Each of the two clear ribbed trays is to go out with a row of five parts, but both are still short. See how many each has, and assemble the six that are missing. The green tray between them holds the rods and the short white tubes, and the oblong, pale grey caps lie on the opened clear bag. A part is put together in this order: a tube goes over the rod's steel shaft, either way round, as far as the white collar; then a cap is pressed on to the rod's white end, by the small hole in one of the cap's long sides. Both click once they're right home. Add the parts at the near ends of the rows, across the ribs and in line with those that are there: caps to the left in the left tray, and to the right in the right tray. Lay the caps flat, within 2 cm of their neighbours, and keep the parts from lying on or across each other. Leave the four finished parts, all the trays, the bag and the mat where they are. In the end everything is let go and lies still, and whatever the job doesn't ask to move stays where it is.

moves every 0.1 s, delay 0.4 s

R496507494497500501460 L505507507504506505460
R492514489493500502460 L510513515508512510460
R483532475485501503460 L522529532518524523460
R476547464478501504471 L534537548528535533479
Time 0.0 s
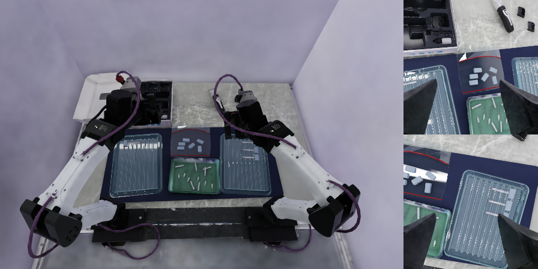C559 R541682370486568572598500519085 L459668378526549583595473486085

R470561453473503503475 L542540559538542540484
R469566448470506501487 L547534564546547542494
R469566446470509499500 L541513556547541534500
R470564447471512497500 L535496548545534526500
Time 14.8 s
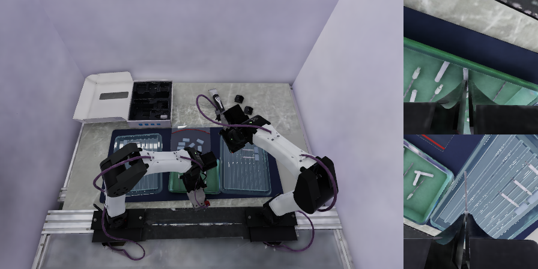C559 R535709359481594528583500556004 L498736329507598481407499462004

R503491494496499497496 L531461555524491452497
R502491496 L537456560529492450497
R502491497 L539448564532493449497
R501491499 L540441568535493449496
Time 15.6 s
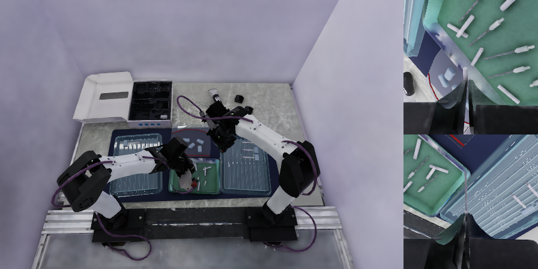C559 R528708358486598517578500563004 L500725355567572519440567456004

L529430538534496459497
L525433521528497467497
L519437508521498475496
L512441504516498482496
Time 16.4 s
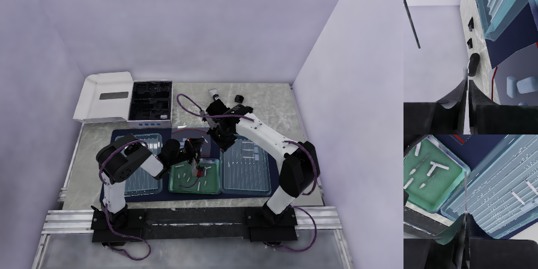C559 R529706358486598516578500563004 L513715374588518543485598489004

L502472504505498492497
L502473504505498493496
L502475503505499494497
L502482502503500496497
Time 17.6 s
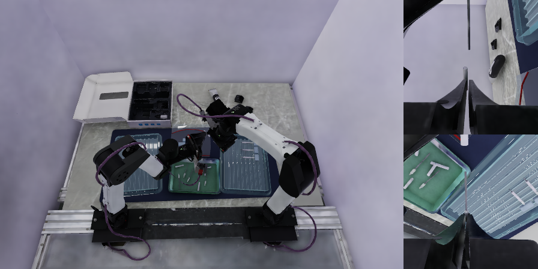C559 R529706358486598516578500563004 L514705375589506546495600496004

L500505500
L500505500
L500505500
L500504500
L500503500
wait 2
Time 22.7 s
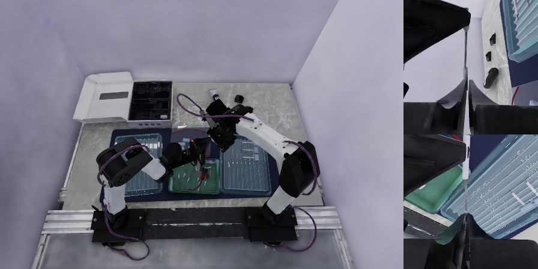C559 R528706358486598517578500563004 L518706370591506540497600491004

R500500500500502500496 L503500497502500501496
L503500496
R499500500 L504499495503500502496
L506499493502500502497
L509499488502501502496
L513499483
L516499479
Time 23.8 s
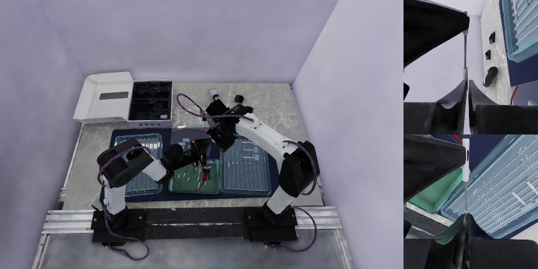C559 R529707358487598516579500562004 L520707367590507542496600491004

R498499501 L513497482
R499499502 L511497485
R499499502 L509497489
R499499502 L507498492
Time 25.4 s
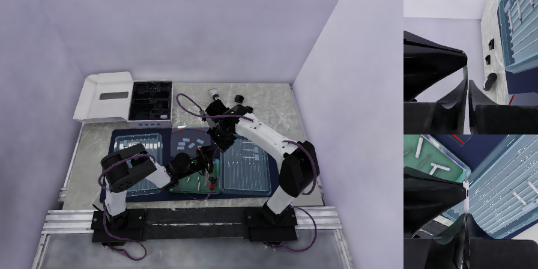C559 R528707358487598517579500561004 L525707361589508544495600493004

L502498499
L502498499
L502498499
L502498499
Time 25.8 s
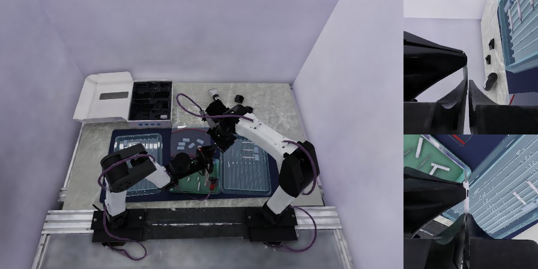C559 R528707358486598516579501561004 L525707361589508544494600493004

L502498499
L502498499
L502498499
L501498499
L501498499
L502498499
L501498499
L501498499
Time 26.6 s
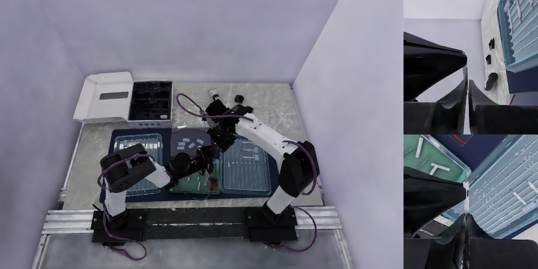C559 R528707358487598516579501561004 L525707361590508544494600494004

L501498499
L501499499
L501498499
R502499498500501500515 L499499502
R503499496500501501515 L496499506
R503495496500500501513 L496498506
R505492494 L495498508
R506484491 L490499513500495499497
R506477490 L487499517500494500496
R506478490 L480499526500494500496
R506485489497500498500 L474499532499493500496
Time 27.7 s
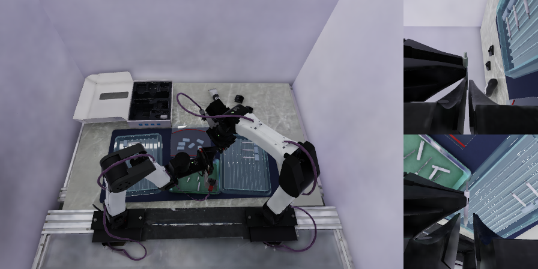C559 R528706358485597518579501561018 L526707359592508538494600494004

R508494488496500497500 L463500532490489500496
R508498488495500497500 L455503527480485501496
R508498490496500497500 L441505517463477501497
R506497491497500498500 L429513510449470501497
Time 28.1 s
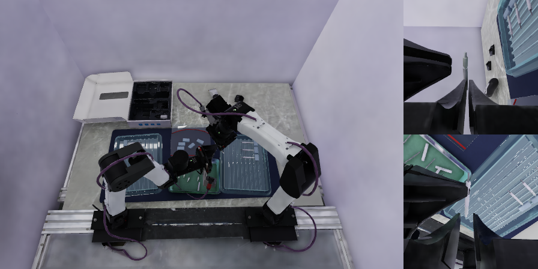C559 R527701359483597520579501561018 L524706363592507538494600494004

R505498492497500498500 L419526507439462501496
R503498495 L412541506432455503496
R492502503 L409553505430450504496
R481507511500499500500 L408551503431446503496
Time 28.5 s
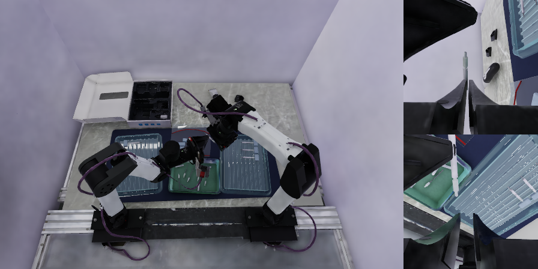C559 R528701357485597518579501561018 L512696368588511546501597475004

R463524524499498500500 L405545499436442501496
R449545534498498498500 L404541494439440500496
R440560542497498498500 L405536491443437498497
R436564545499498499500 L407530488446436497497
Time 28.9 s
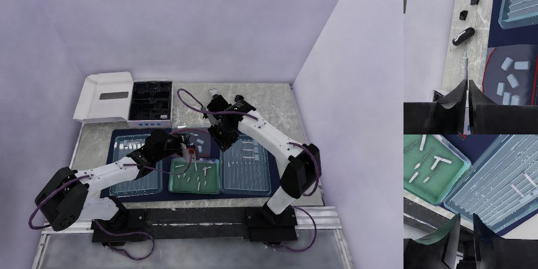C559 R528699357485597518579501562018 L491696370570538561523569431004

R436559546501498500500 L412528486450436497497
R437553545503498501500 L416527483452437497496
R450543536503499501500 L432525482461448499497
R463536527 L446520482469458500496
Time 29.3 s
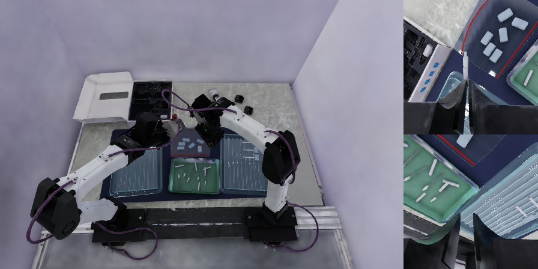C559 R513713366489599511576501565018 L467699372541566563565527429004

R482524515 L466517483479473503497
R491514509 L478514488486483504497
R497511504 L485512492491490505497
R498511503 L485510497494492506497
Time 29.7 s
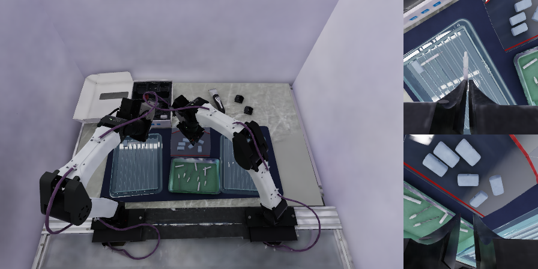C559 R496726377488598512574501567018 L447702371519585549594500465004

R498511503 L486509499495493506497
R498511502 L486509501496494506497
R499511502 L487508501497494506497
R498509502 L490505501498496505497
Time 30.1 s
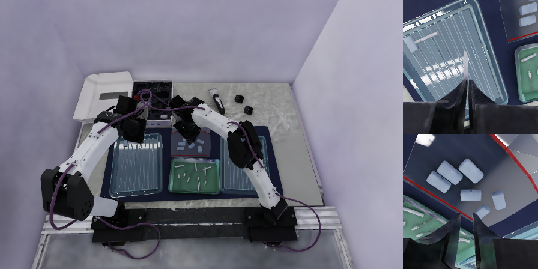C559 R494727379487598513575501567018 L445703368516589543596495473004

R498506502 L493502500500498503496
R499502502 L497500500
hold
hold
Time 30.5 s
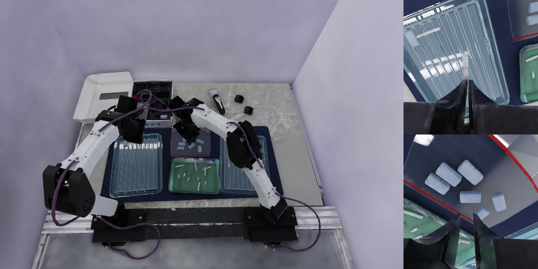C559 R494729379488598513575500566018 L443706368511591540598498478004

hold
hold
R502501500500499500525
R503503501500499500525
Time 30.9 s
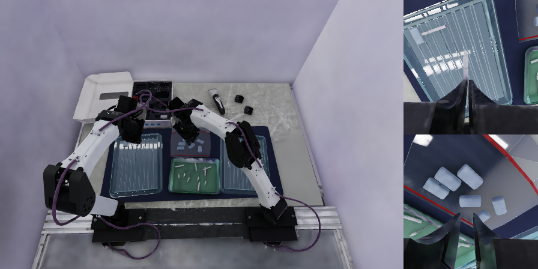C559 R494730380488598514575500566018 L442706368509591540598499479004

R505507502500500500518
R507511502
R507515500
R508517499
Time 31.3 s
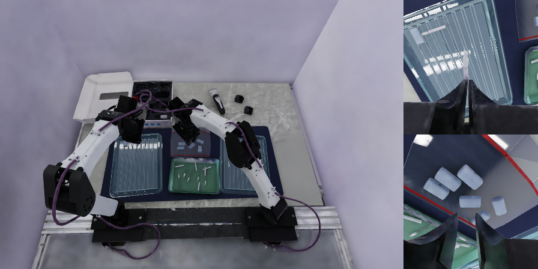C559 R494730380488598514575500566042 L442706368509591540598499479004

R507518500
R506519500
R506519500
R507519499
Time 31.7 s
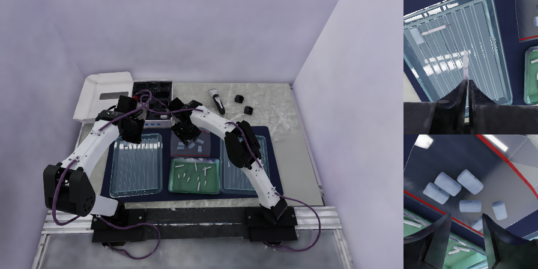C559 R493732380487598515575500566043 L442706368509591540598499479004

R508517498497500498500
R509515497497499498500
R509512498497499498500
R509511497497500498500
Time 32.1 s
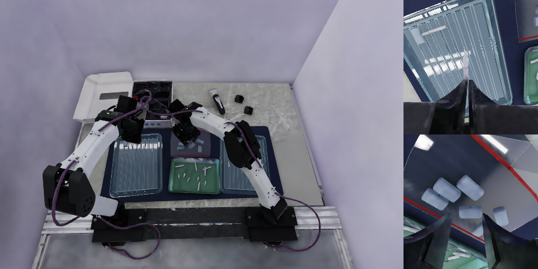C559 R493735381486598516575500566043 L442705368509591541598499479004

R509510497497500498500
R509510497497500498500
R508509497497499498500
R506506498
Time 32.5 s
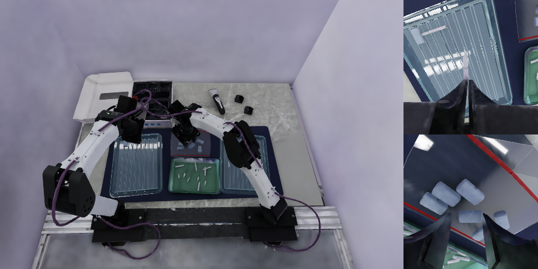C559 R492736381486598516575500566043 L442705368509591541598499479004

R502503498
R500501498
R498499498
R499499498
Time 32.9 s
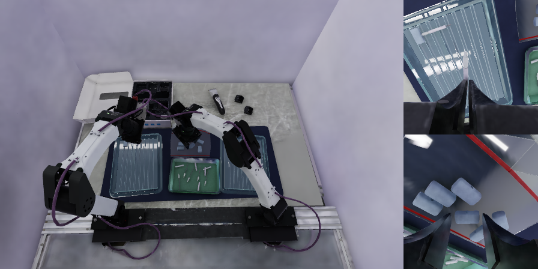C559 R495738381488598514576500565043 L442706368509591541598499479004

R499499498
hold
R499499499500500500460 L504500502503506501497
R500499499500500500460 L509500503507512501497
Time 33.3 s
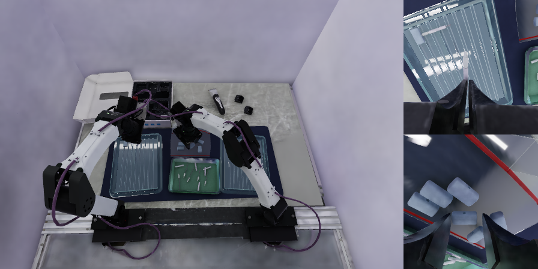C559 R495738381488598514575499566043 L442706368509591541598499479004

R500499499500500500470 L520500506516527503496
R500499499500500500470 L531498510525540503497
R500494499500500500470 L540495515534550506497
R500488499 L544492522541555507497
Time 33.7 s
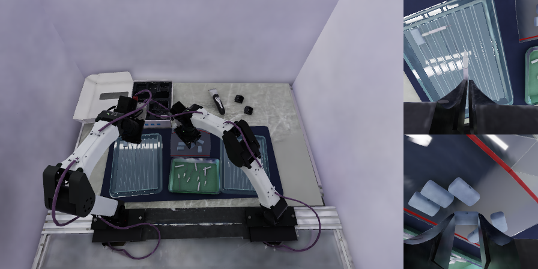C559 R495738381488598514575500566031 L442706368510591541597501476004

R503474497 L549490526547556509497
R507460495 L554487529551556510497
R521445488501501500490 L567483530555554511497
R532430483502502502490 L578478531559552511497
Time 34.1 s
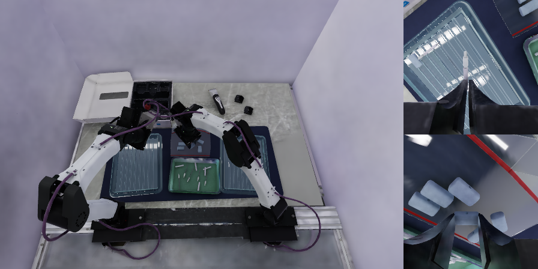C559 R495738381488598514575500566031 L450709367525580554579515441004

R547420477504503504490 L590474531563548509496
R559420471504503504490 L594474530565545507497
R556435473503503502490 L595470528566540504497
R548449477 L594463525569537500497
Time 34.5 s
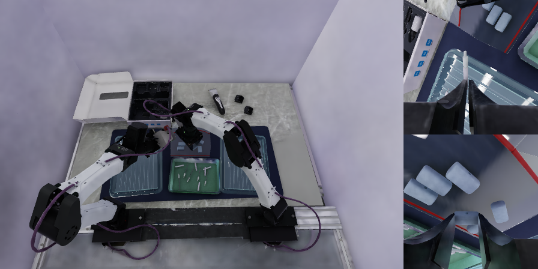C559 R499733377491599510575500566031 L466712370550560563536552422004

R529469487 L585457516562531496497
R517483493 L576454507555526493497
R509491496 L557447502542519490497
R506492498 L539446500530513488496
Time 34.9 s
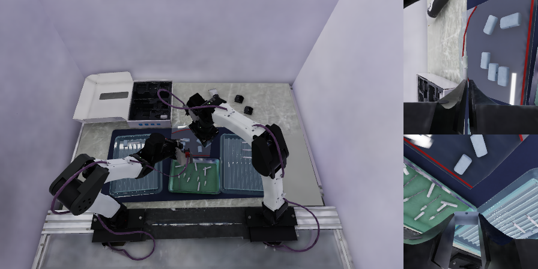C559 R515711370487598515577500563031 L491717376572538559498585448004

R504492500 L521458500518507490497
R503492500 L514472501511504493497
R503492501 L511482502506503495497
R503492501 L510486502504502496497
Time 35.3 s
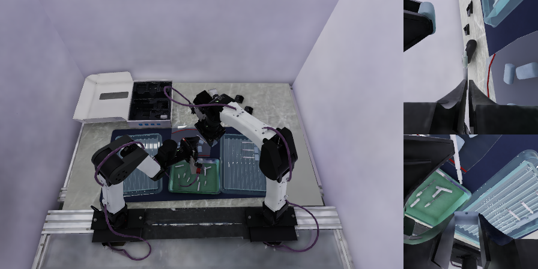C559 R519709368489598514577500564031 L508713377585516551490598485004

R502492501 L509489502503502496497
R501492502 L509489503503501497497
R499492502 L508491502502501497496
R498492502 L505496501
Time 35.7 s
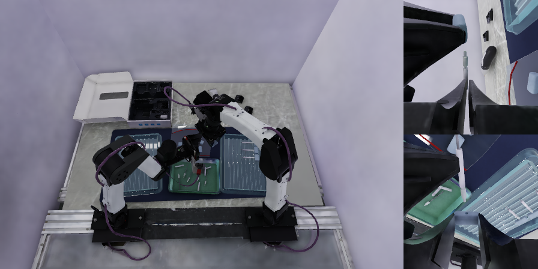C559 R519709368490599513577500564031 L510709376586510550493599492004

R498493502
R499495502 L500503500
R499496501 L500502500
R499498501
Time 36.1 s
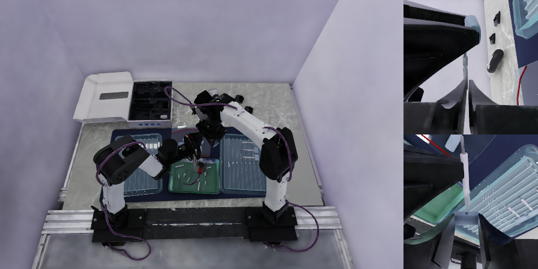C559 R520708368490599513577500564031 L512706377587506549496600495004

hold
hold
hold
L499500498
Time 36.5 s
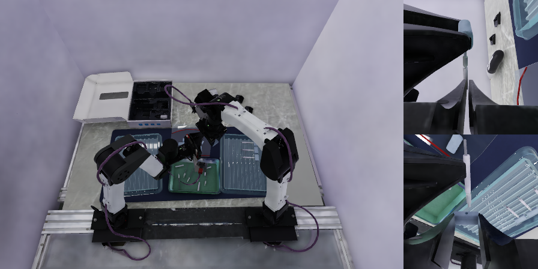C559 R520707368489598514577500564031 L512706377587507549495600495004

L499500496500501500497
L499500495
L499500495
L499500496
L499500496
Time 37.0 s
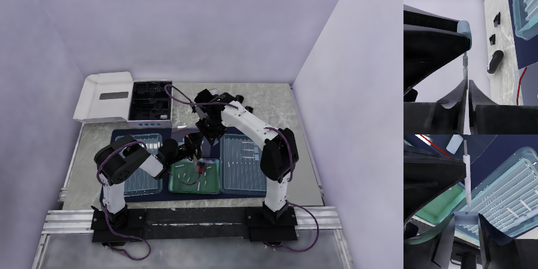C559 R520707368489598514577500564031 L512706377587506548496600494004

L498500497
L498500497
L498500498
L497500498
L497500498
L498500498
L499497499
L500496500
L500496500
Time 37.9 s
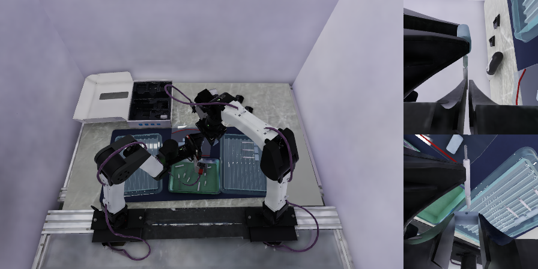C559 R520707368489598514577500564031 L512707376587507548495600494004

L500497500
hold
hold
hold
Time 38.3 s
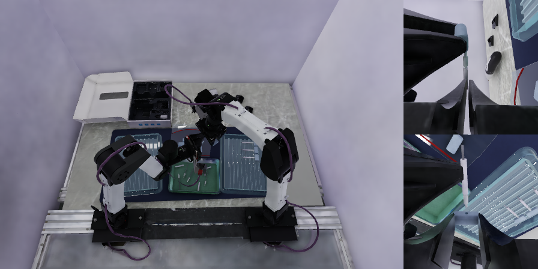C559 R520707368489598514577500564031 L512706376587507548495600494004

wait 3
L501500499
L502500498
L504500496500501500497
L504500496
L506500494500502500497
L507500492500503500497
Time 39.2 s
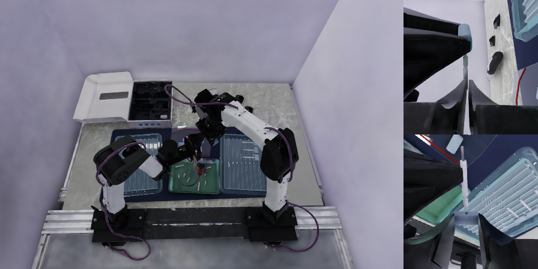C559 R520707368489598514577500564031 L512706375588506548496600494004

L511500488500504500497
L514500484500505500497
L514500484500505500497
R498500503 L512500486500505500497
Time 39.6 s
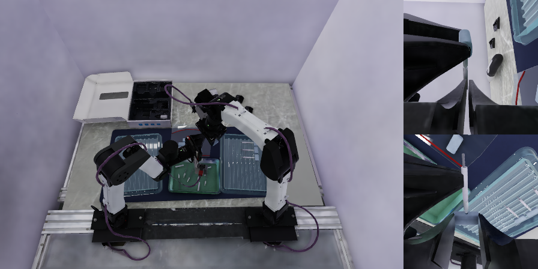C559 R520707368489598514577500564031 L513706374588506547496600495004

R496500505 L507500493500504500497
R496500505502501502490 L502500498500503500497
R496500505502501502490 L502500498
R496500505502501502490 L502500497500503500497
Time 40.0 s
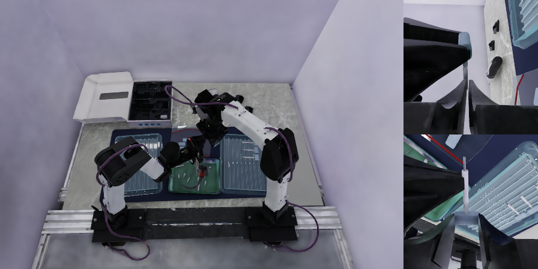C559 R521707367491599512577500564031 L515706373588507547495600495004

R497500504 L504500496500504500497
R498500502 L505500495500504500497
R499500502 L505500494500504500497
L505500494500504500497
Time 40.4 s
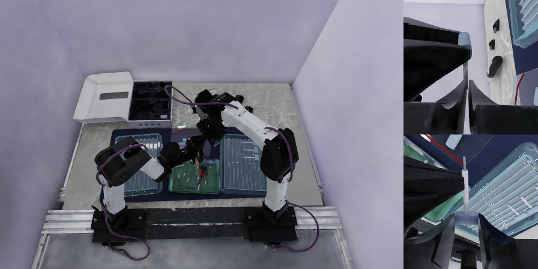C559 R520707367490599513577500564031 L514706373588507548495600495004

L505500494500504500497
L505500495500504500497
L505500495500504500496
L505500495500504500497
L504500496
L504500496
L503500496
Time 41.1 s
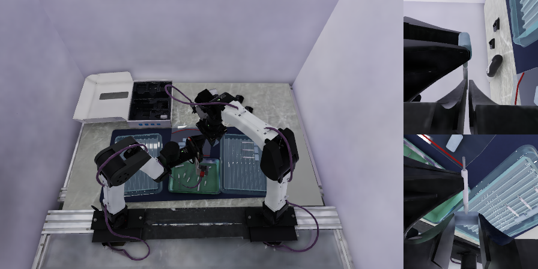C559 R520707368489598514577500563031 L514706373588507547495600495004

L503500497
L503500497
L503500498
L502500498
L502500498
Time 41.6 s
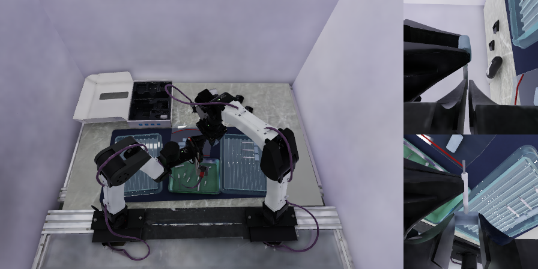C559 R520707368489599513578500563031 L515706373588507546495600495004

R498500502 L502500499
R502500497 L495500507500501500517
R505499493 L489501515500500500517
R505499494 L486500514500500500514
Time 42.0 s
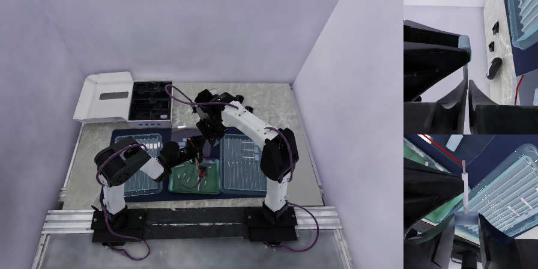C559 R520707368489599513578500563031 L515706373589507545495600495004

R508499489 L479500518500494500500
R512501484496500497490 L472500517497490500500
R517503478494499495490 L465502514493488500500
R532508470493494493490 L465505509478485500500
R544511465493488492490 L468512507464481501500
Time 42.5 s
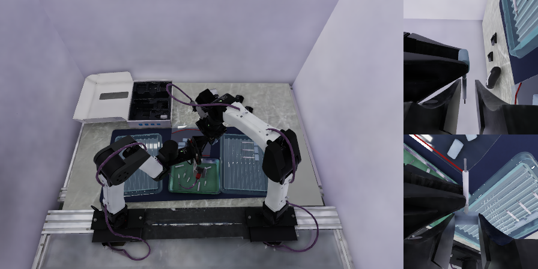C559 R518706370484597519578500563031 L516706370593507535495600495019

R563522463492476491490 L474523502447477503500
R574529465492465490490 L477537498434472506500
R580536468492455492490 L479550495427467510500
R581540469493449493490 L479552496425462513500
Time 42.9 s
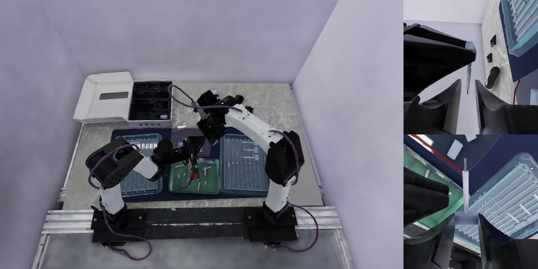C559 R523708367485597519577500564031 L512702367594507533498599485019

R577540469494446496490 L475553496427457516500
R572538470495445499490 L471554493430453518500
R554530474496452501490 L469552489434448520500
R538523477495459502490 L468550486438445523500
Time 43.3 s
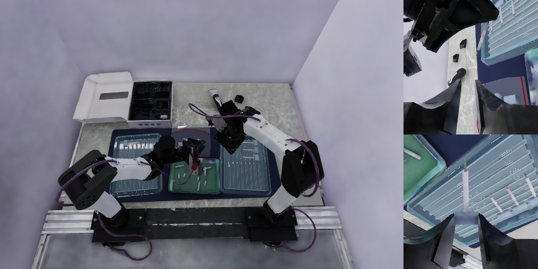C559 R546717361486598512556498583031 L513703361591527532500576435019

R517515479494469502490 L468551485442440526500
R504509479493478502490 L466550484446436529500
R499506477491486501490 L464547482453433532500
R498505475490491501490 L464543482460431534500
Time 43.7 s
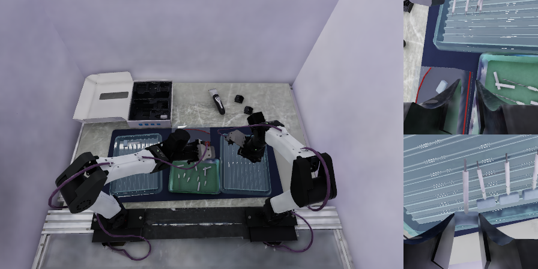C559 R567726358483598509523495597031 L514710354578556528518523404019

R499506473489494500490 L464538483470431536500
R500506472488495500490 L464535485478432537500
R500505472488496500490 L464528492488443534500
R500503476489498500490 L464521500496453531500
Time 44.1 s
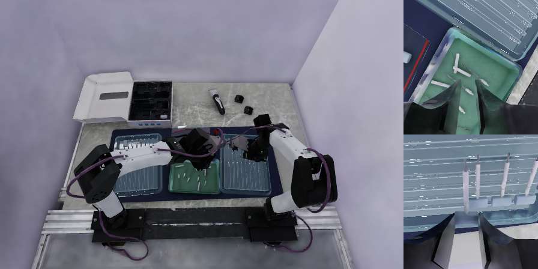C559 R568727360481598510508492599031 L515720345552583519559481421019

R501503478490499499490 L465514510503467524500
R502502482492500499490 L468509517507477520500
R502502487494500499490 L471508520509485516500
R502501492496501499490 L474507521509489515500
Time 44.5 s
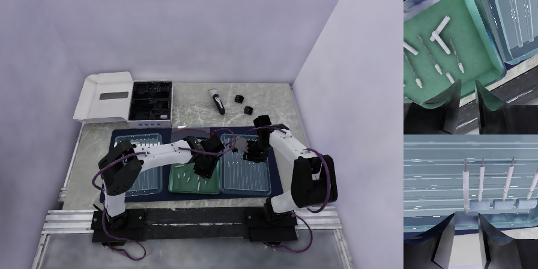C559 R568728358480598506504494600031 L514727335523597511591482462019

R501501496 L476507522510491514500
L477507522510493514500
L478506522510494512500
L481505519509496510500
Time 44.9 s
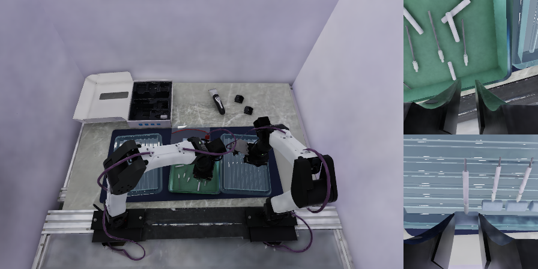C559 R568728353480598500504501600031 L512728334516598511596487475019

L485502517508497508500
L489501515507498506500
L493501513506498504500
L496500509505499502500
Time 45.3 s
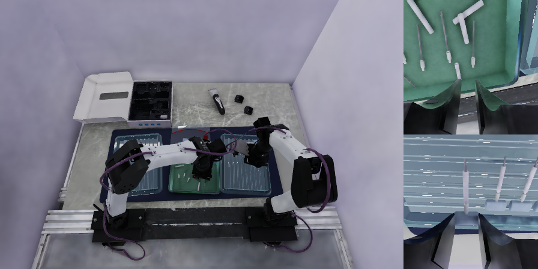C559 R568728353480598499504502600031 L509729335509599513597494478019

L499499505503500501500
L500499502
hold
hold
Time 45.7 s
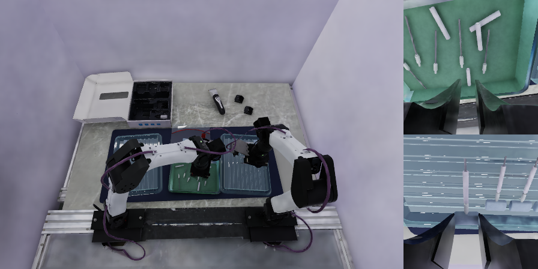C559 R568728353480598499504502600031 L506730338503598518598500480019

L502500499
hold
L502500499
L502500499
